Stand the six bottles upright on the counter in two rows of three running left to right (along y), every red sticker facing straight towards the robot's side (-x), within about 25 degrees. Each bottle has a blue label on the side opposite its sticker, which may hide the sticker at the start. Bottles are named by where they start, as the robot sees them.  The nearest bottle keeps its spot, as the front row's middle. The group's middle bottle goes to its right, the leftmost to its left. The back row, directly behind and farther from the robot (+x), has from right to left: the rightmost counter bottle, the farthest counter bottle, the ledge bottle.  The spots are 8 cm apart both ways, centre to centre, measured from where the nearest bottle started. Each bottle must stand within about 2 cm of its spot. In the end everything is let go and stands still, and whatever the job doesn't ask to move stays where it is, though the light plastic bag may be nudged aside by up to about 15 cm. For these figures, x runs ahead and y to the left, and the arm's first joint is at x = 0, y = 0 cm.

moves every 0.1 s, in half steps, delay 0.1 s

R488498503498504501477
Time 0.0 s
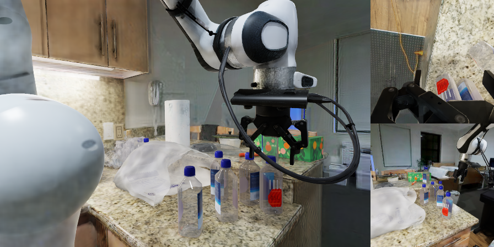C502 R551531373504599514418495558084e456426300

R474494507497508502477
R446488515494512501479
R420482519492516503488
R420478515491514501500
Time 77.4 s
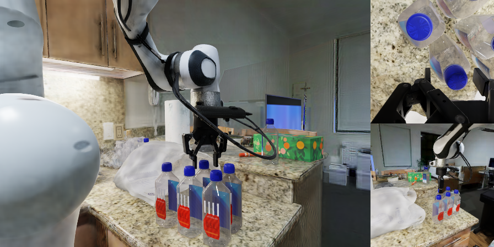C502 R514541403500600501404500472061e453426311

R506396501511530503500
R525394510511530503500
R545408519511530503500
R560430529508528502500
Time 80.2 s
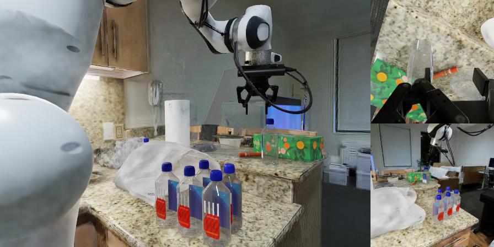C502 R569501442510595529406500533061e481438335

R560500536502518499500
R554502530502518499500
R546502525500516500500
R540502522499514498500
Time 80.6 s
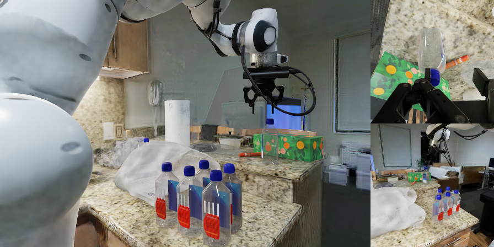C502 R576501448512594531408499540061e486443340

R535502518499512498500
R527502514497512499500
R522502510497510499500
R520502506496508498500
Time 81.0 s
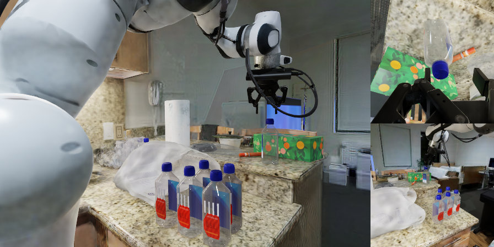C502 R581501451514594532410498543061e489446343

R519502504496508498500
R519504504494508499500
R517504504494508499500
R513504502494506499500
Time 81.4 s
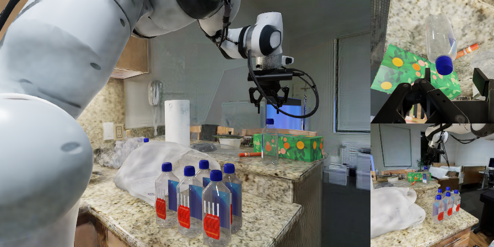C502 R583501453514593533410498544061e491448344

R508504497494506499500
R504504495494506499500
R503502493494506499500
R502502492494504499500
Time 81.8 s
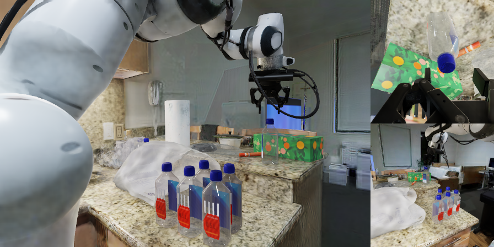C502 R584502453514593533410498545061e492449345

R500502493494504499500
R501502494
R502502496
hold
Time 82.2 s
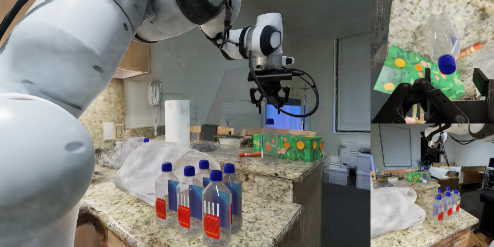C502 R584502453515594531411499546061e491449346

hold
hold
hold
hold
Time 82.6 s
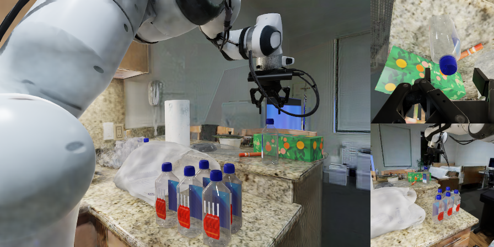C502 R584502452516594530411500546061e492450346

hold
R503516508
R508532516
R511550521
R515560528
R515552528
R516540525
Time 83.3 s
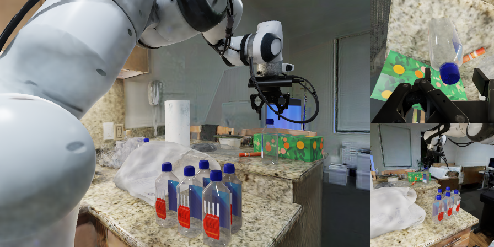C502 R585510454514595528411499546061e493452348

R513520520504500495500
R510504515504500495500
R507496512504500495460
R509494511504500495460
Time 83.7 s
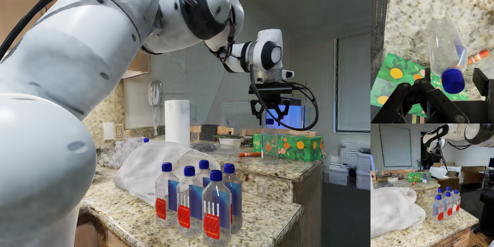C502 R585513455514595528411499546059e494454349

R508496509505500497460
R507498507505500497460
R505500508503500498460
R503502505503500498467
